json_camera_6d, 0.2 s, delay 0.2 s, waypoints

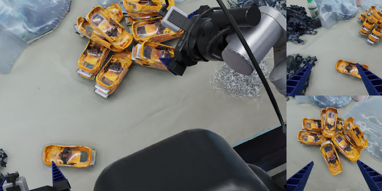R 68 -132 1048, -54 -12 83, 47 -87 17, 103. L -258 172 1011, -22 -66 72, 97 -25 6, 103. Camera 1180, 0 -18 -98
{"right": {"position": [0.068, -0.132, 1.048], "rotation": [-0.703, -0.481, -0.524, 0.465, -0.868, 0.173], "gripper": 0.103}, "left": {"position": [-0.258, 0.172, 1.011], "rotation": [-0.136, -0.706, -0.695, 0.967, -0.248, 0.063], "gripper": 0.103}}

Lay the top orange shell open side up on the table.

{"right": {"position": [0.038, -0.097, 1.072], "rotation": [-0.857, -0.257, -0.446, 0.197, -0.964, 0.177], "gripper": 0.103}, "left": {"position": [-0.258, 0.172, 1.011], "rotation": [-0.136, -0.706, -0.695, 0.967, -0.248, 0.063], "gripper": 0.103}}
